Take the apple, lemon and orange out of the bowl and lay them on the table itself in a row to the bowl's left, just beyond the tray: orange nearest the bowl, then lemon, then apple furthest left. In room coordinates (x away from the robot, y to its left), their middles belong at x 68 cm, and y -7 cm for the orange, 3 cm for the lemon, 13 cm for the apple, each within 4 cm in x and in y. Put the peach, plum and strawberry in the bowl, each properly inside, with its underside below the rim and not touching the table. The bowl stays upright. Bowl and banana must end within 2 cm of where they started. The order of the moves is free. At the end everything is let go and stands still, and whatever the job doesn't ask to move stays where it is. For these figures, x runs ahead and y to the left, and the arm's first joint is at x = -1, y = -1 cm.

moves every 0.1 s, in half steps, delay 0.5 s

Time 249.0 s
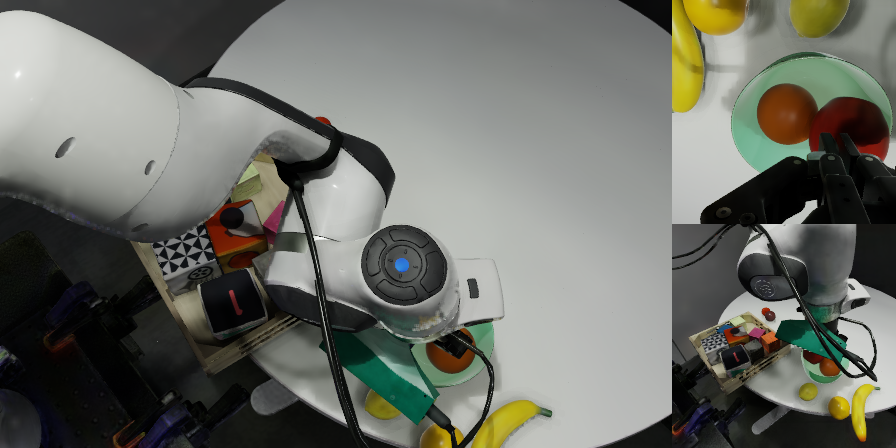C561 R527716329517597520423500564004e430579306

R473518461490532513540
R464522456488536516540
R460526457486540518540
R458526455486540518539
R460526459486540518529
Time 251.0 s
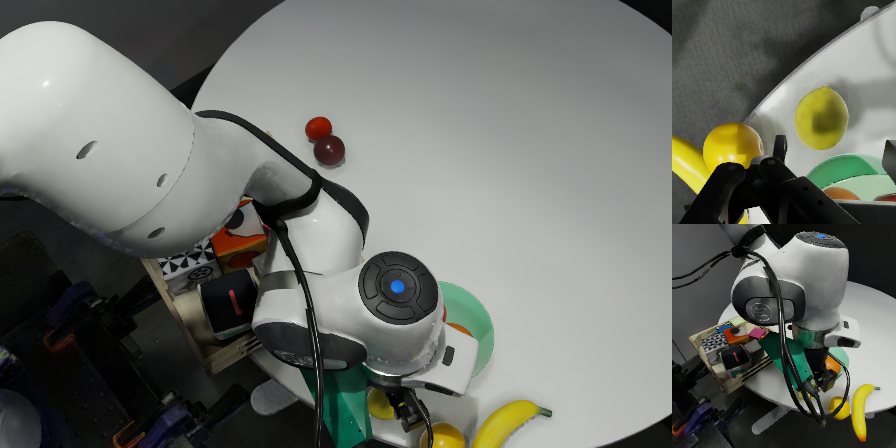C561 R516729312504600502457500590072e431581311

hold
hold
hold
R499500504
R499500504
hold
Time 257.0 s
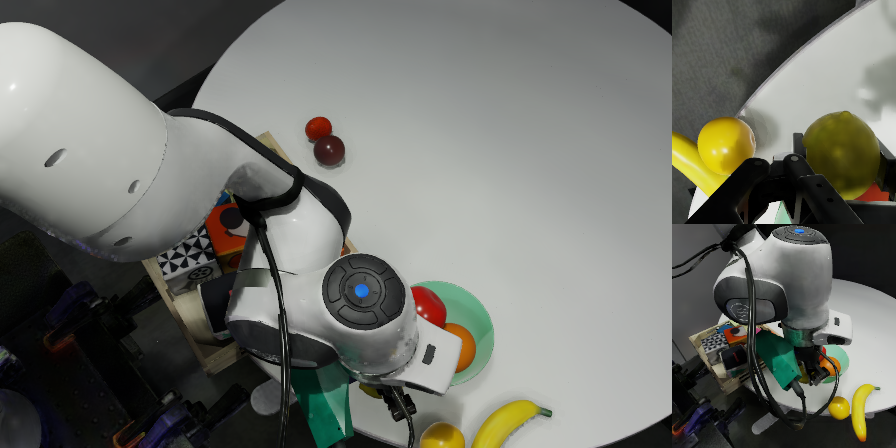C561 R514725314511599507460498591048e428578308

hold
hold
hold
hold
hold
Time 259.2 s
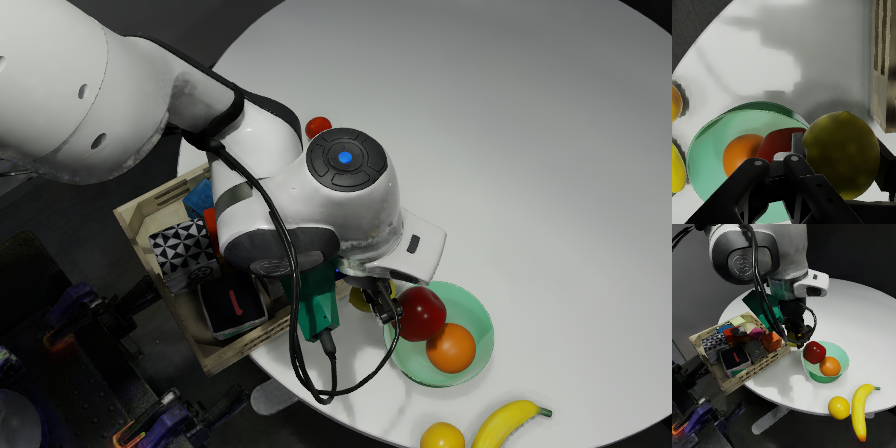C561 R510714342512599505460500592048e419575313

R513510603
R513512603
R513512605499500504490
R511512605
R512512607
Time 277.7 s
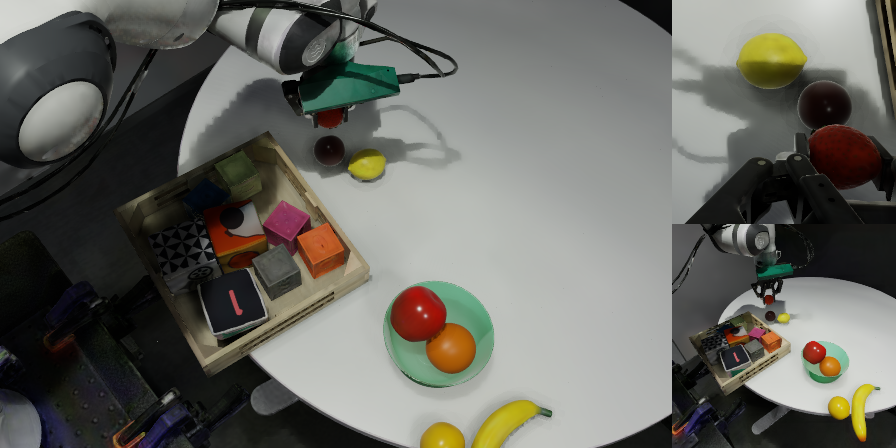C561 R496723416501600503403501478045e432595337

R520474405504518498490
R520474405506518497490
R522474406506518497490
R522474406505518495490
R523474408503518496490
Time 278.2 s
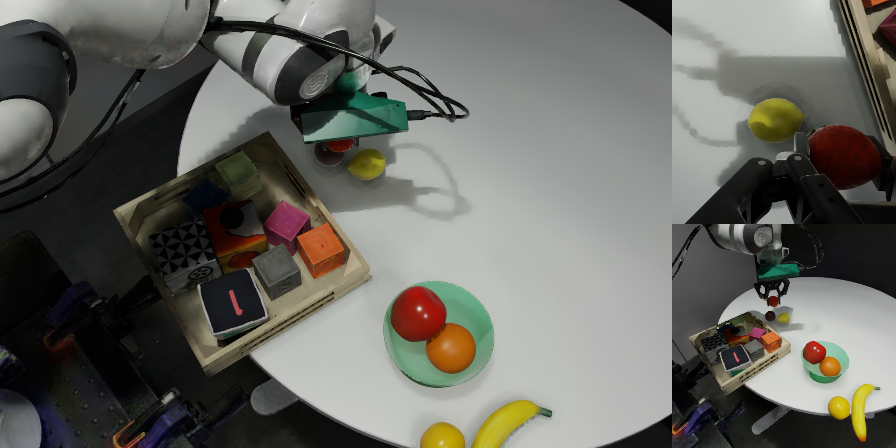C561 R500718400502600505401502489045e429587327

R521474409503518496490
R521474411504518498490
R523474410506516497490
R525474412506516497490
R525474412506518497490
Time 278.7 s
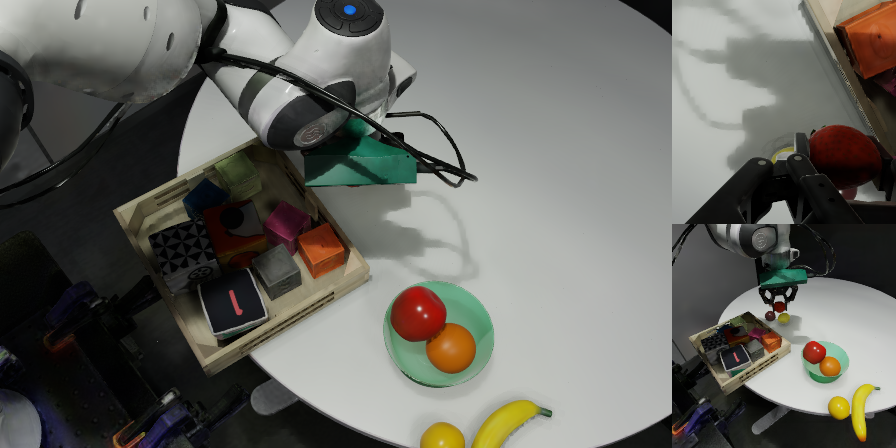C561 R504715384504600508400504500045e427581320

R525474412503518496490
R525474414503518496490
R525472414505516495490
R526472416506516497490
R527472414506516497490
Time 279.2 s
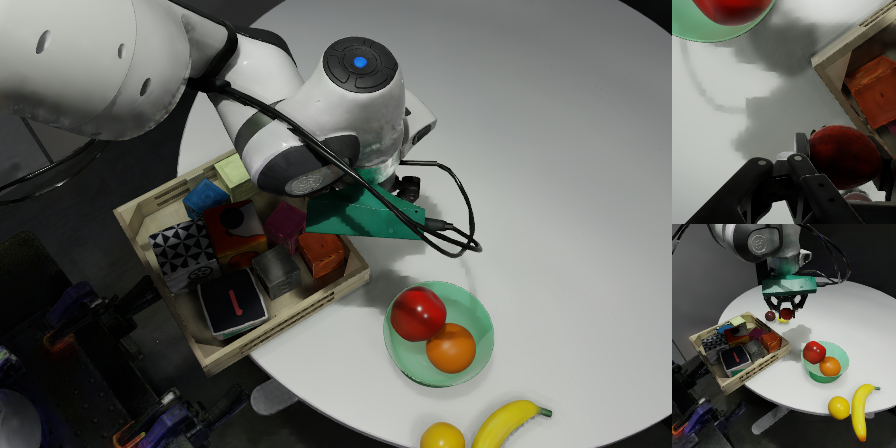C561 R509712367506599511401504512045e424577313

R527474414506518497490
R528476416506518497490
R530480416506518497490
R530484418504516498490
R534492419503516496490
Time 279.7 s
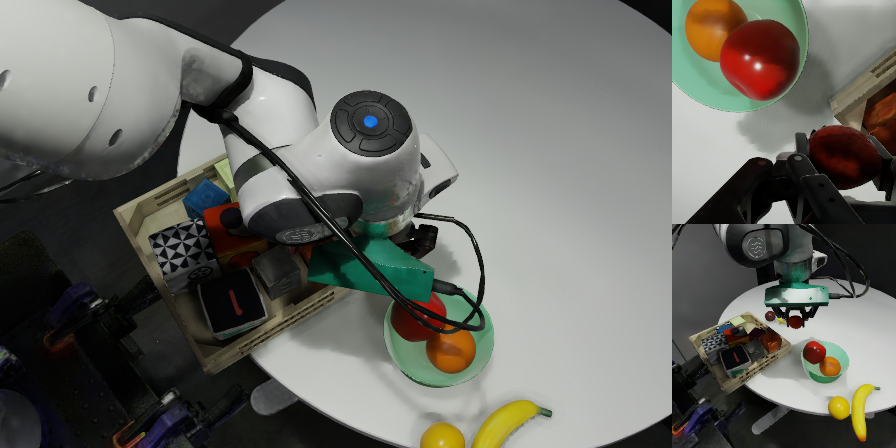C561 R514708349509599514403505525045e421574306

R536500421505516495490
R537520429506516497490
R538540437506516497490
R539564461504512498490
R540584481502508498490
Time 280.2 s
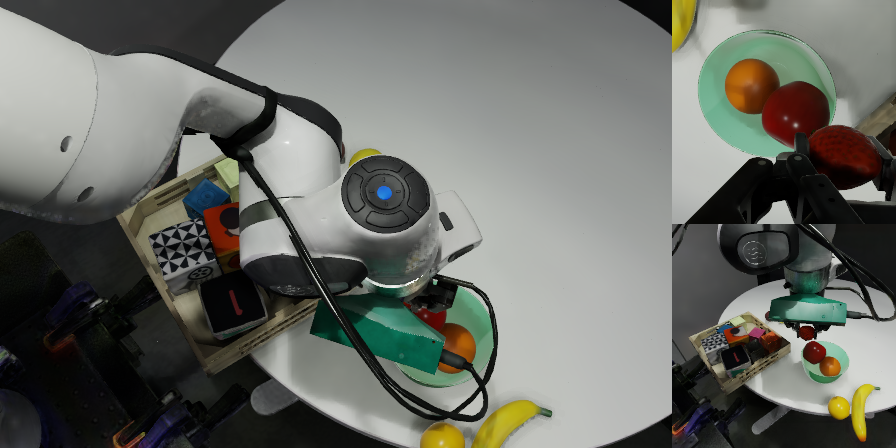C561 R519706331512598516407505537045e420573302

R537594503
R539592519
R539568523
R541558523
R541548521
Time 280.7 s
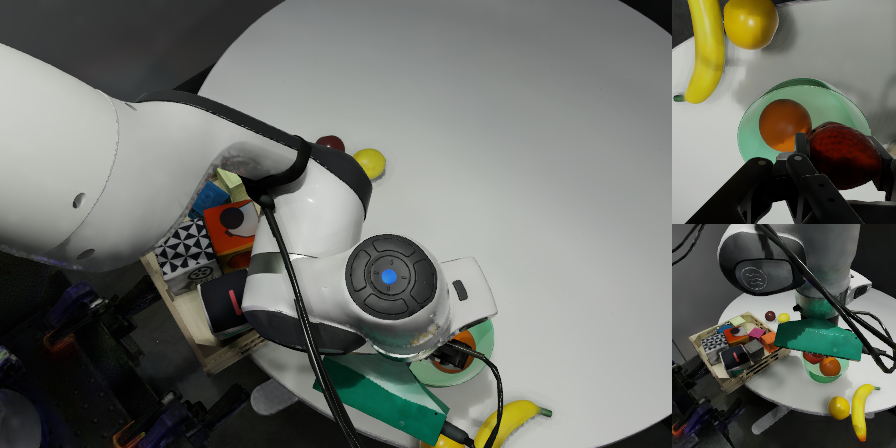C561 R523713319515597517412506546045e425575300

R539542519
R537540518
R535536518
R532532516
R532530516
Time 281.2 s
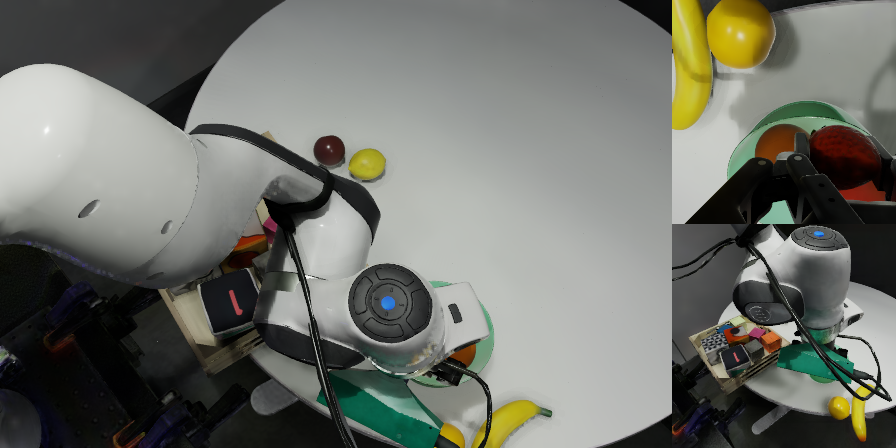C561 R524726320515597516412506547045e434581301

R530524514
R528522515
R528522515
R528524515
R528522513
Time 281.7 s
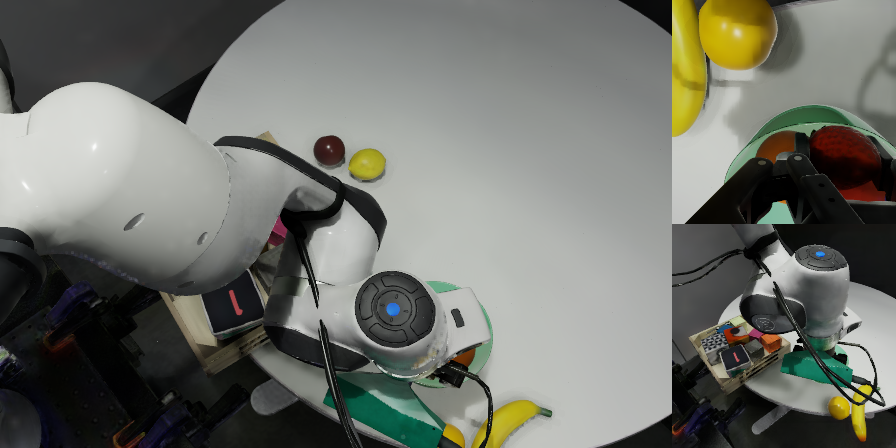C561 R526731321515597516412506547045e438585302

R526518513
R526512511
R526508511
R524508511502498500514
R524508511502498500511
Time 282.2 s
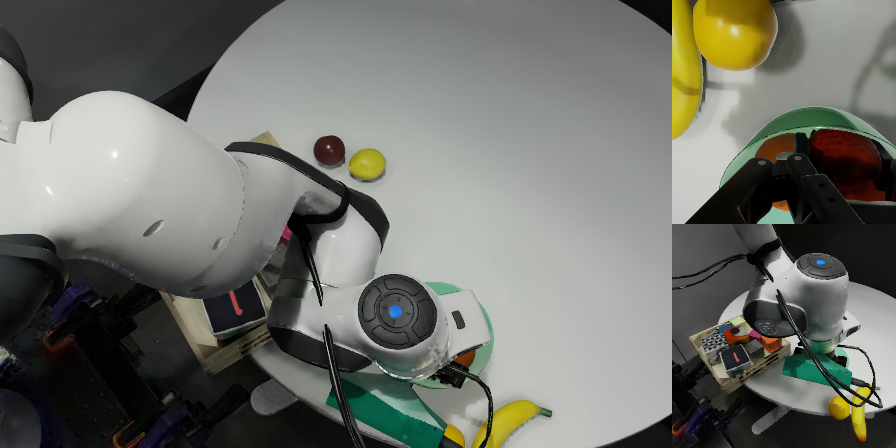C561 R526734322515597517412506547045e440586302

R520508512502498500511
R513506508
R507504505
hold
hold
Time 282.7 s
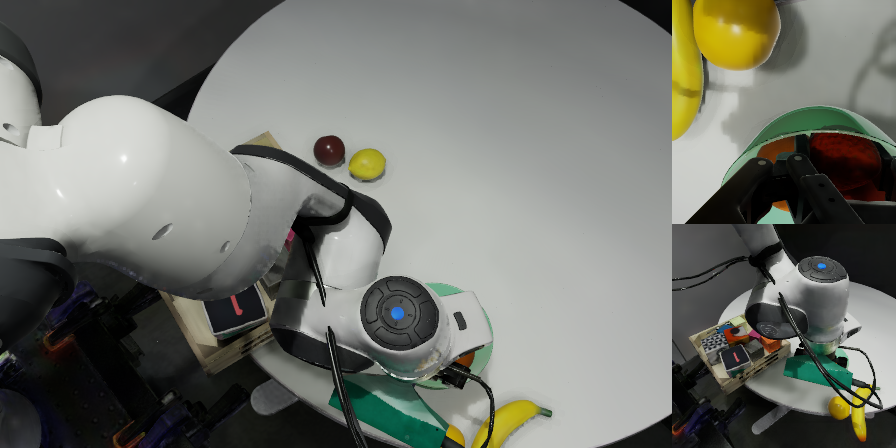C561 R528734322516597517412506547051e442588302

R496496501
R496496501
R496496501
R496496501
R496496501
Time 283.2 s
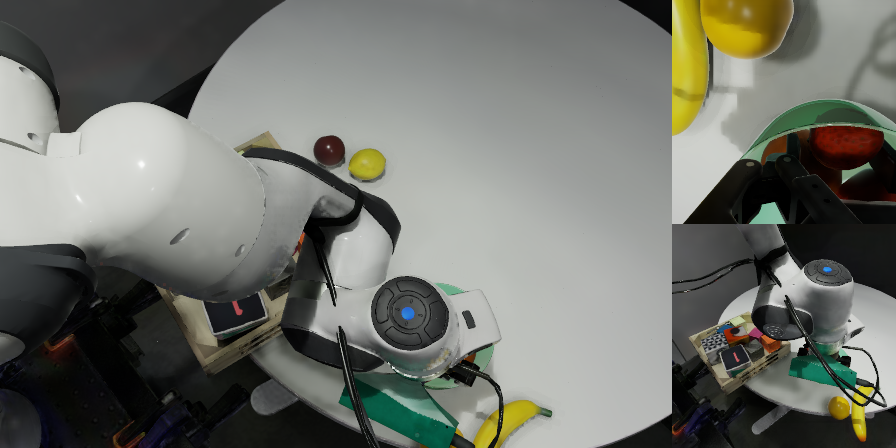C561 R530736323516597517412506546056e443589302

R496496501
R496496499
R496496499
R496496499
R496496499
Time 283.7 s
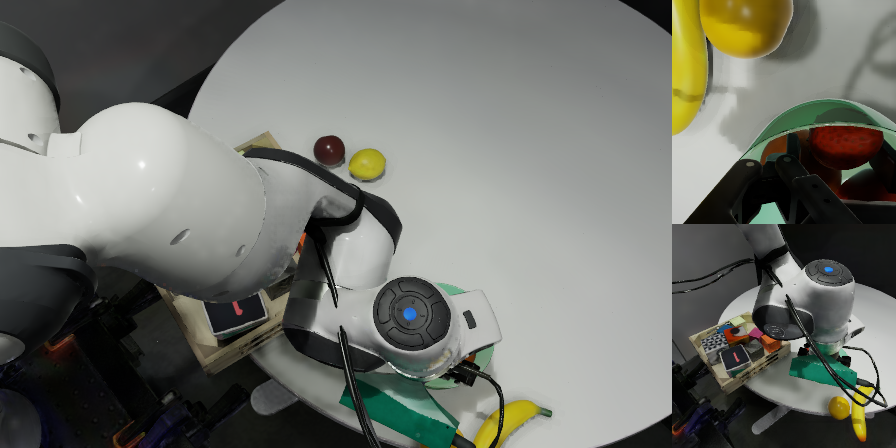C561 R530736323516597518412506546056e443589302

R496496499
R496498499
R496498499
R496500499
R496500499
R496500499
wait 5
R498480496
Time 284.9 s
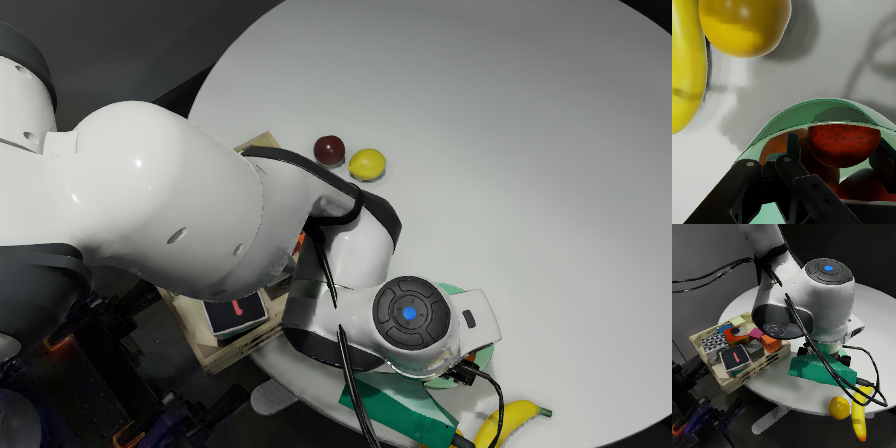C561 R530735323515597518411506546056e443589302

R495460493
R491442493498492500500
R489432493494484501500
R487438496490468501500
R488448498486456502500
R488460502484448502500
R491468505484446500500
R495472509484444500530
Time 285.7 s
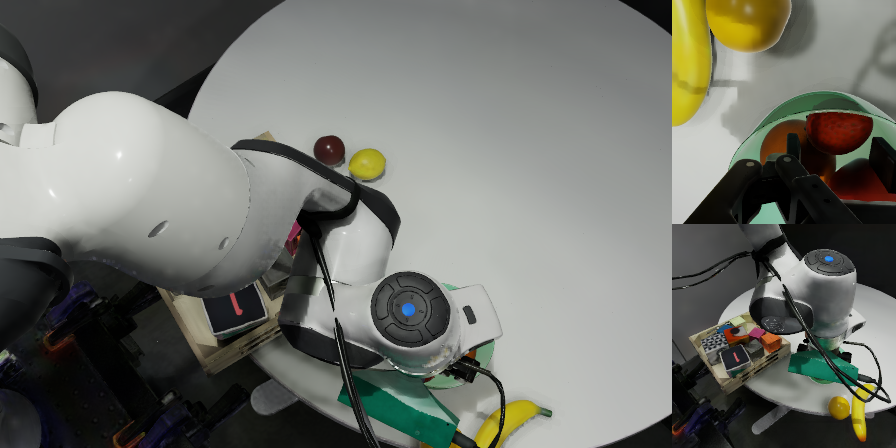C561 R529729323515597519410506544056e440586301

R500472512484444500530
R504474518484444500526
R509474523484442500516
R511476527484442498507
R514478528484442498500
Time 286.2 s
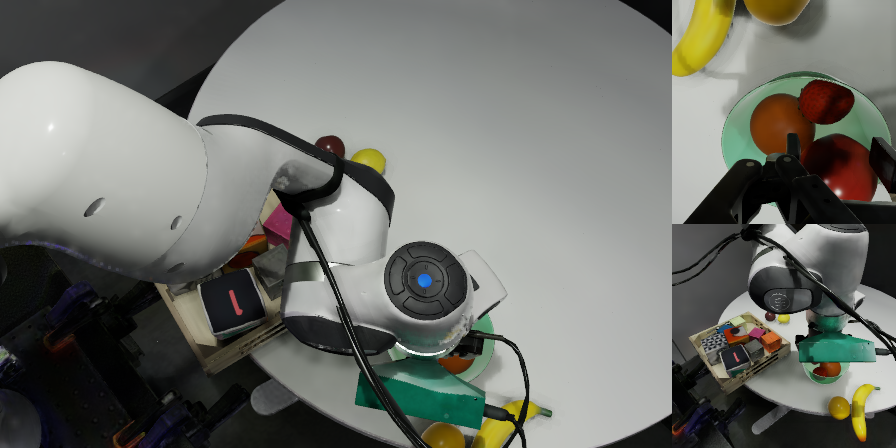C561 R526720325510598516401507515059e434581301

R514480530484444500500
R516480530484444500500
R516482530484444500500
R518482530484444498500
R516482530484444498500
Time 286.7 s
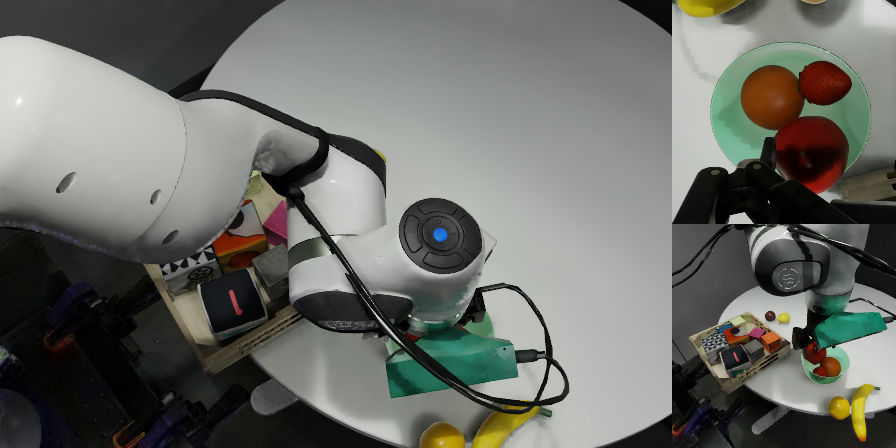C561 R525715329505599511403507479086e431579302

R516482530484442498500
R517494524486452500500
R516504518488462500500
R518510512492476499500
R519518506494486499500
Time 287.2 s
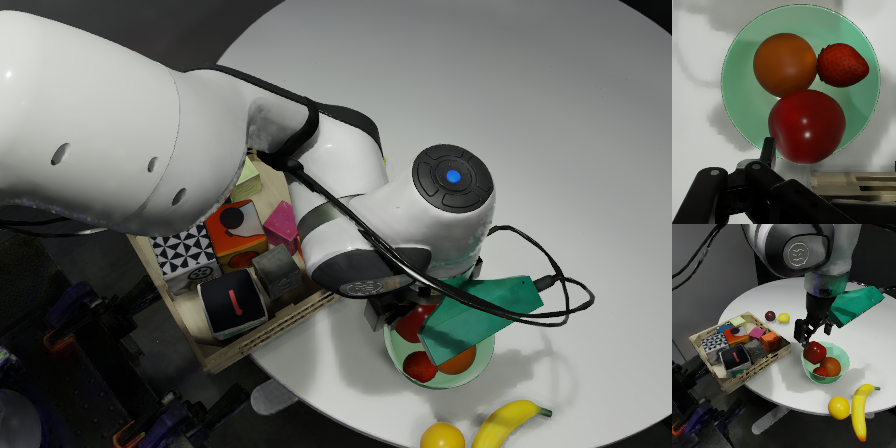C561 R525712334502600505416504446086e431579303

R521524503494492499500
R523530503494494499500
R523532503496496499500
R525526505
R527520507
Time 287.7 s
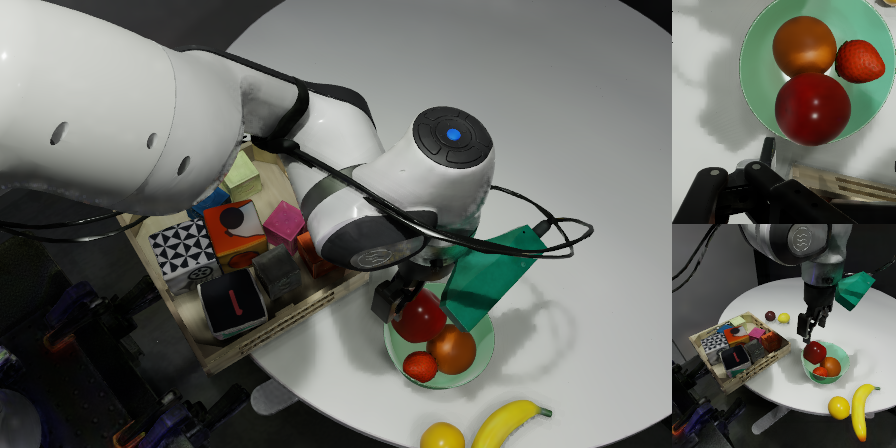C561 R524710338502600501430502429086e430579304

R529516506498498496500
R529514506497498494500
R529514506497498494500
R525514505
R517512504
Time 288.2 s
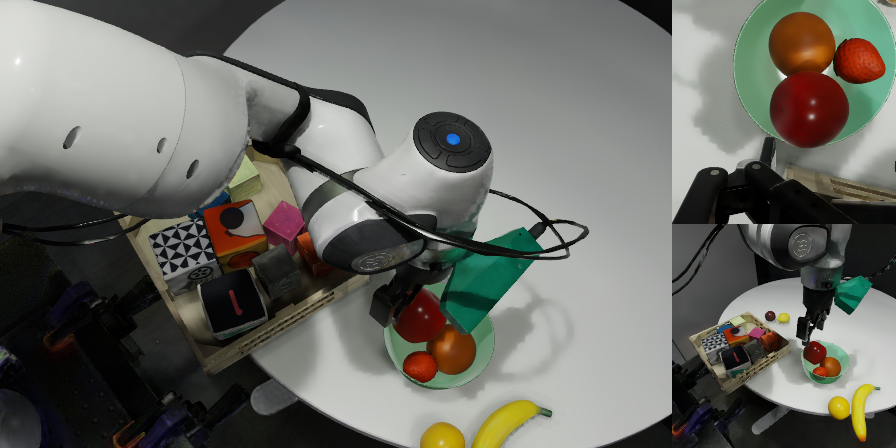C561 R524713337500600500431500428086e432580304

R510506503
R504500499
hold
R498496496
R498496496
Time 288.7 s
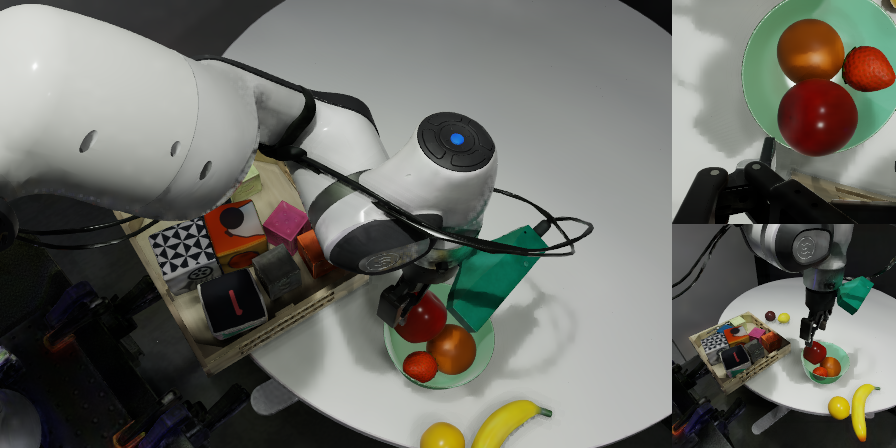C561 R526714338502600499432501426086e433581305

R496496497
R496496499
R496496499
R496496499
R496496499
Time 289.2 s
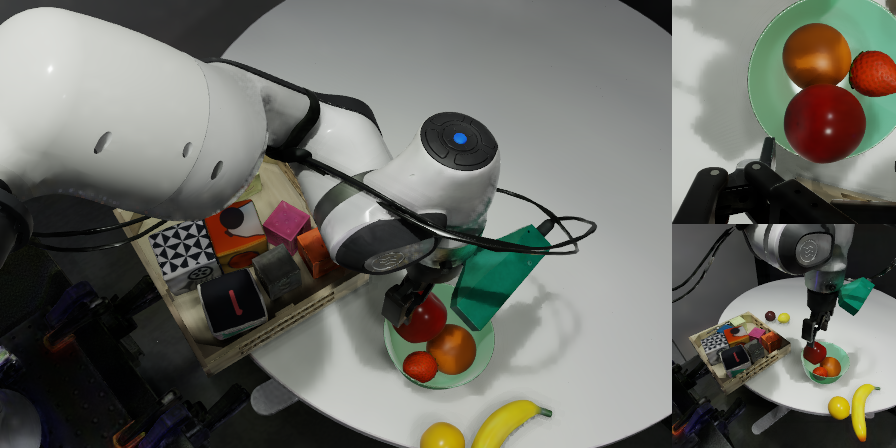C561 R528715338503600499432501427086e434582305

R496496499
R496496499
R496498499
R494500499
R494500499
R494502499
R496500499
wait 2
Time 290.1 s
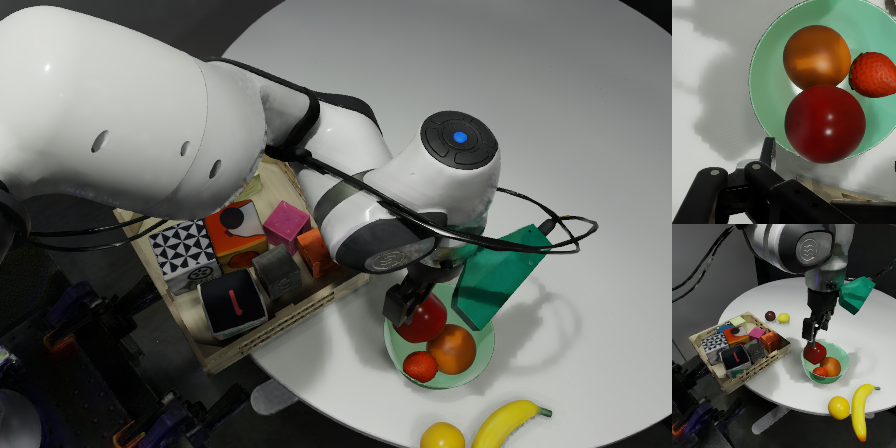C561 R528714338503600499432501427086e434582305

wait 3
R500516500498502500500
R500532502498506500500
R502554502496508499500
R506572503496510497500
R511580505496510497500
R513580504498510498500
R514572502498508498500
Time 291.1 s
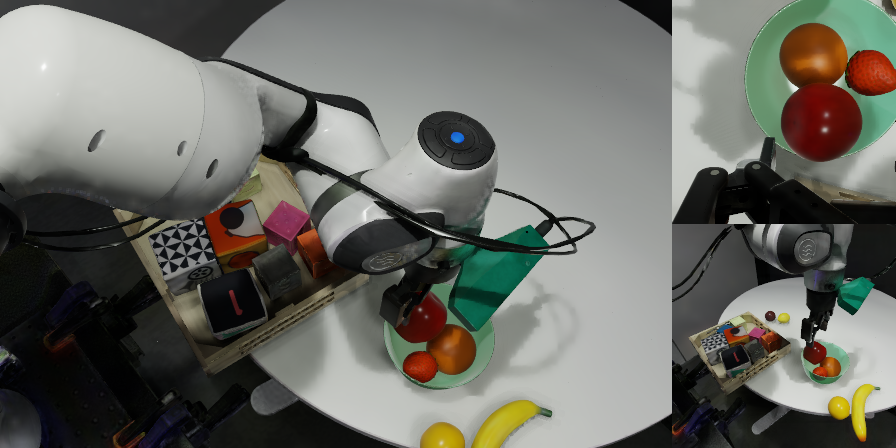C561 R526715338503600498431500428086e435582306

R516562502
R520552501
R521546503
R521534505
R521526505
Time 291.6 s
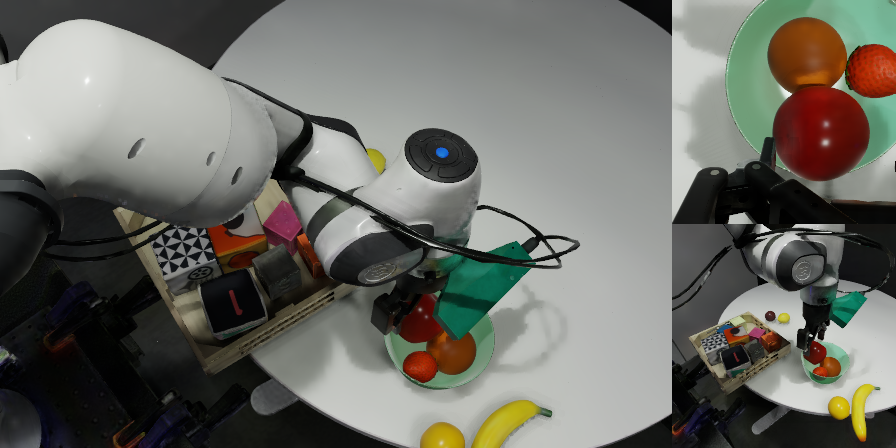C561 R525726337503600495427499432086e438585308

R523518507
R523516507
R521516507
R519516506
R517516506500500500494
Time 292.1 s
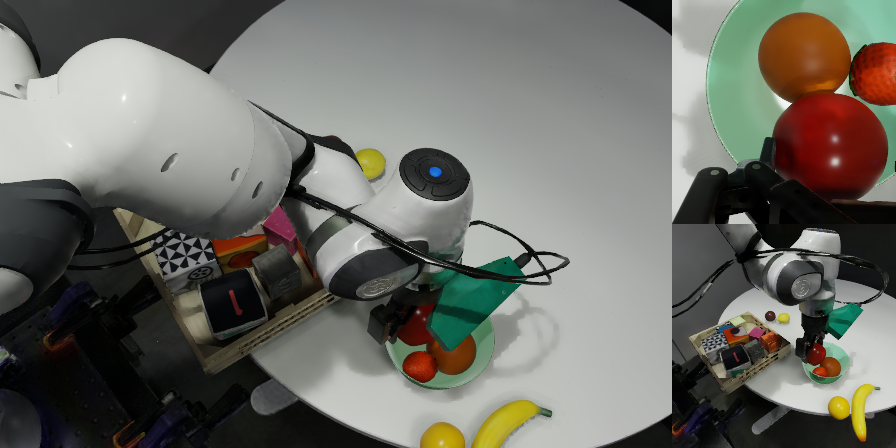C561 R525732337503600495426499432086e441588309

R513512504500500500494
R508506503
R504500501
R500496500
R498494498
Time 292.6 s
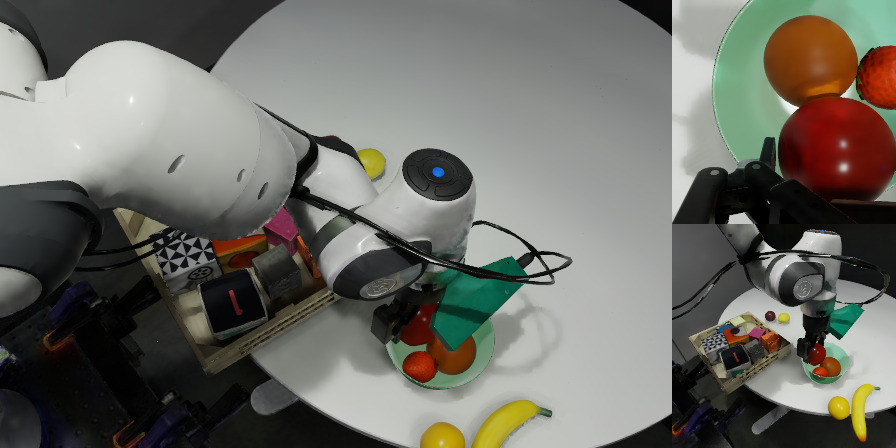C561 R527733337504600495426499433084e442590309

R498496498
R496496499
R496496499
R496496499
R496496499500500500460
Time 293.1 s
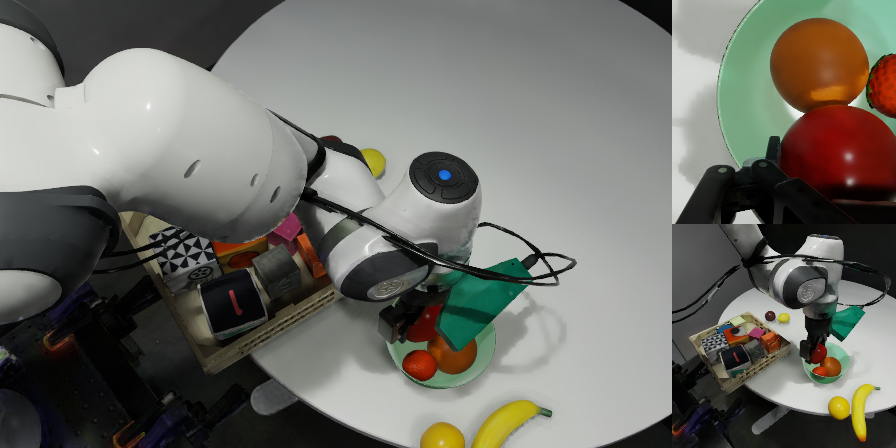C561 R528734338504600495426499433080e444591310

R496496499500500500460
R496496499500500500460
R496498499500500500460
R496498499500500500460
R496498499500500500460
R496498499
R496498499
R496498499
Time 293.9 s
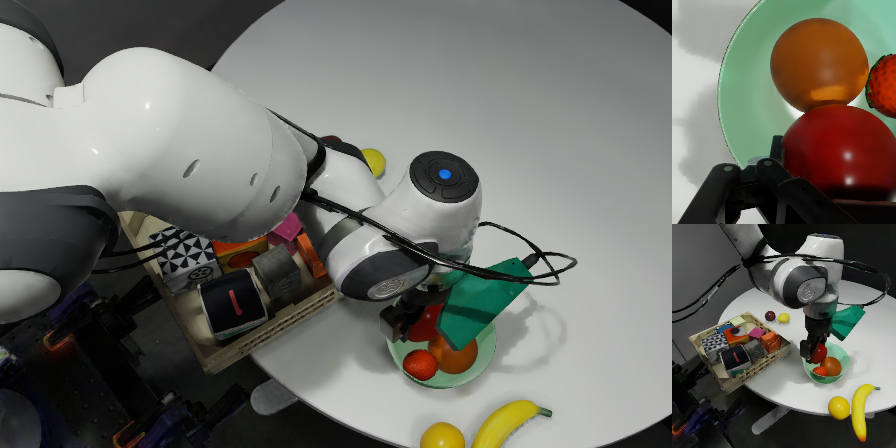C561 R528734338504600495426499433075e444591310

R496498499
R496484502
R497470506
R496454513
R492446515
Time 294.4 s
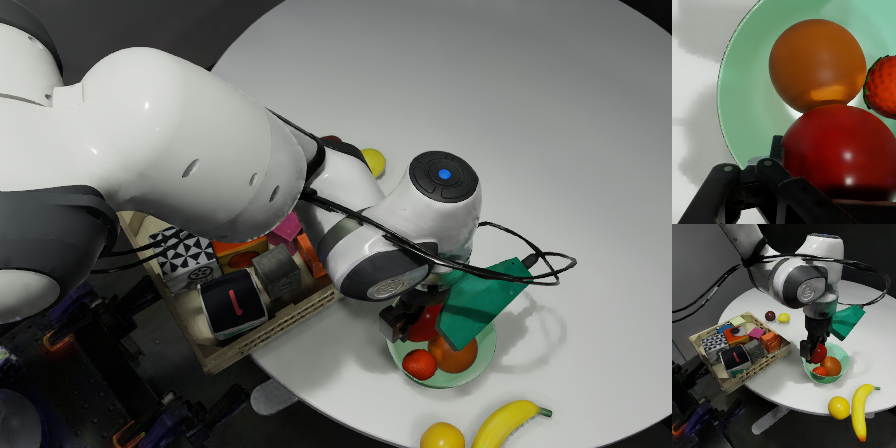C561 R528734338504600495426499433075e443591310

R488446516
R486448516
R486456514
R486462514
R487476510
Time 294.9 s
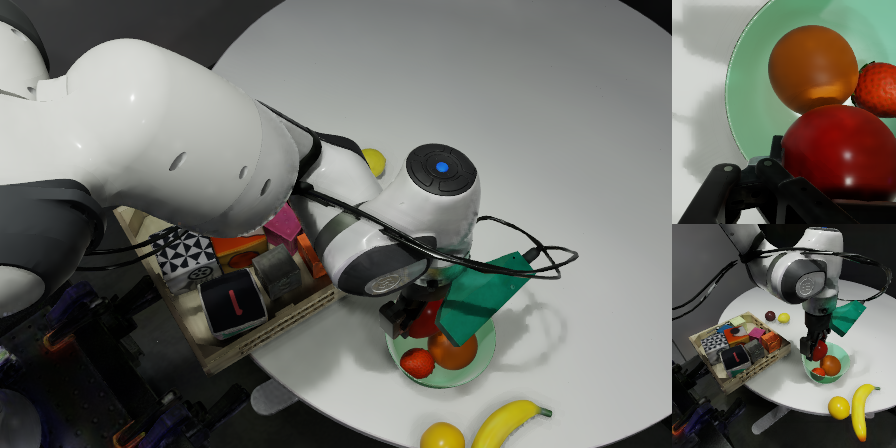C561 R528729339506600495426501432075e441589309

R489488507
R489496507
R491500507
R493500507
R497500506
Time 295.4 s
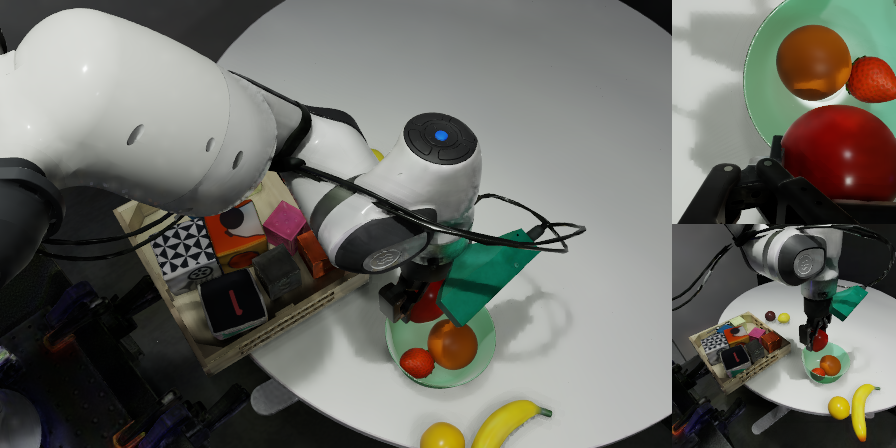C561 R528721340506600494426501432075e437585309

hold
R504498501
R504498499
R506498499
R504500501
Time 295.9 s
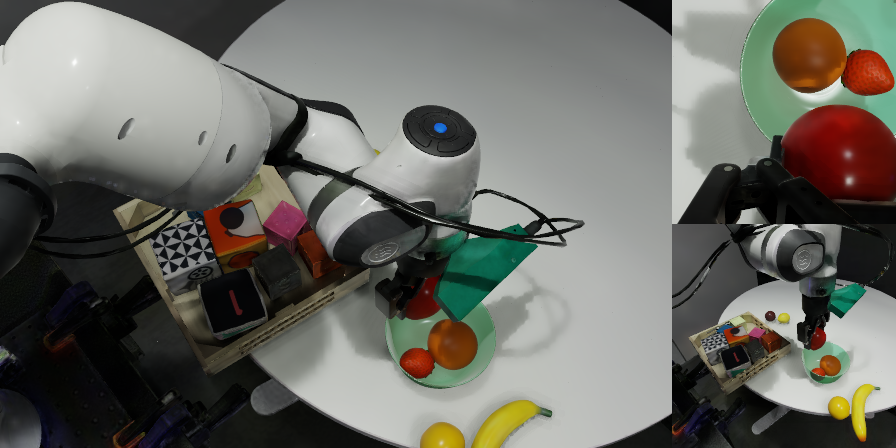C561 R526720341505600494427499432075e436584309

R504500503
R502502504
R502502502
hold
hold
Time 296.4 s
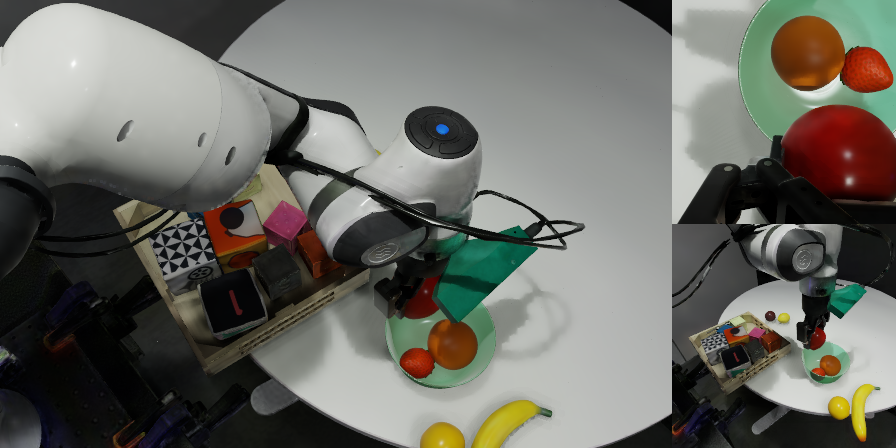C561 R526720341504600495426499433075e436584308

hold
hold
hold
hold
hold
hold
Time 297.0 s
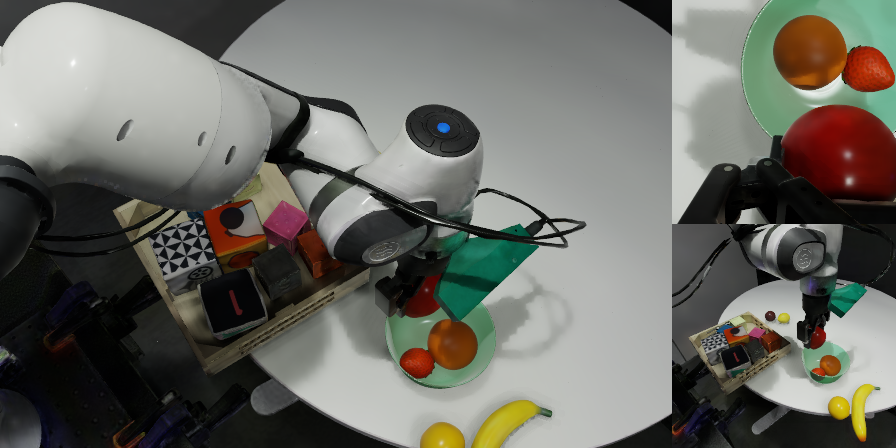C561 R526720341504600495426500433075e436584308

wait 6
R497482506
R494462513
R485452538500504500490
R474444562502510500490
R462452581502514500490
R455464592500518500490
R453480593500520500490
R455490592500522500490
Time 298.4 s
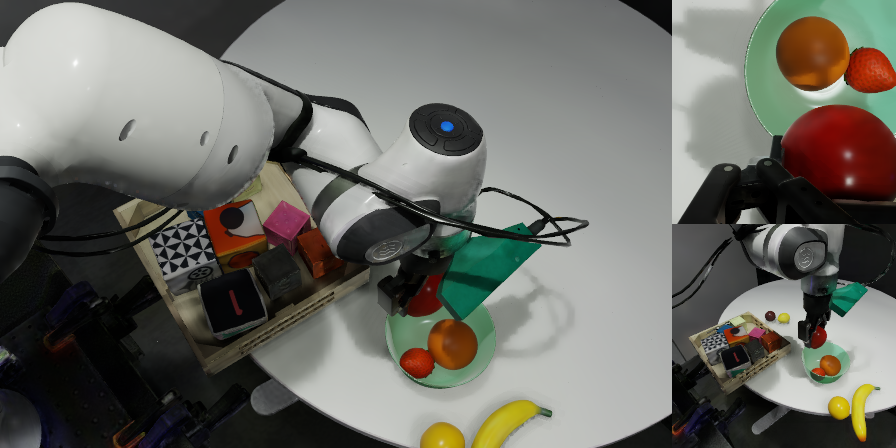C561 R527718342504600495426499433075e436584309

R459498590500522500490
R463504587498522500490
R467510589498522500490
R469514591500522500490
R469518593500522500490
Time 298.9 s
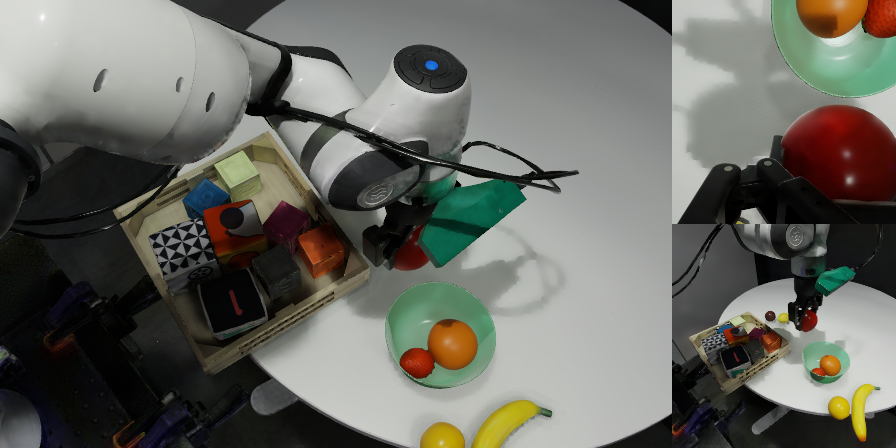C561 R521713359503600496421500439075e432582313

R469518593500522500490
R469518593498522500490
R470516595498522500490
R472516594500522500490
R472516594500522500490
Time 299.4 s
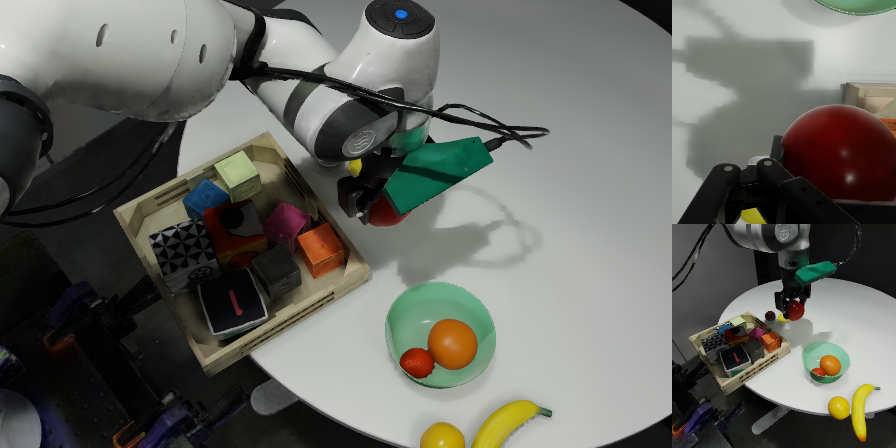C561 R514714375502600497415500448075e432584319

R472518594500522500490
R472518594500522500490
R472518596498522500490
R472518596498522500490
R472520596500522498490
